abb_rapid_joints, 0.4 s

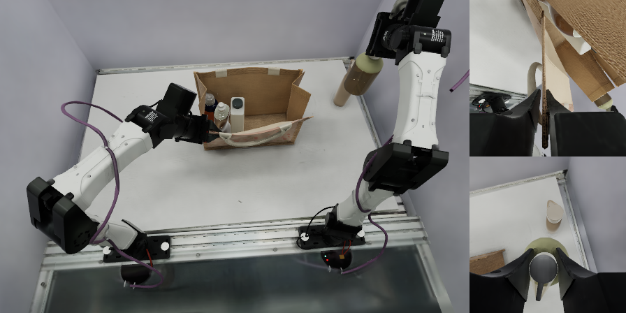R joints -16 98 118 -52 -2 -1, 442 -426 350, 81 -19 -55, -23 -97 -1, 33. L joints -36 83 74 -46 6 -108, 281 39 210, 40 -42 -82, 82 -23 52, 6. Camera -142 7 866, 46 -3 -89, -7 -100 -1
T_ROB_R: MoveAbsJ [-16.3,98.4,117.6,-52.2,-2.3,-1.4], vmax, fine, tool0;
T_ROB_R: g_MoveTo 32.7;
T_ROB_L: MoveAbsJ [-36.1,82.5,73.6,-46.2,5.6,-107.6], vmax, fine, tool0;
T_ROB_L: g_MoveTo 6.0;

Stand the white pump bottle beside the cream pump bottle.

T_ROB_R: MoveAbsJ [-23.3,95.0,92.2,-33.2,-3.5,-2.6], vmax, fine, tool0;
T_ROB_R: g_MoveTo 0.0;
T_ROB_L: g_MoveTo 0.0;
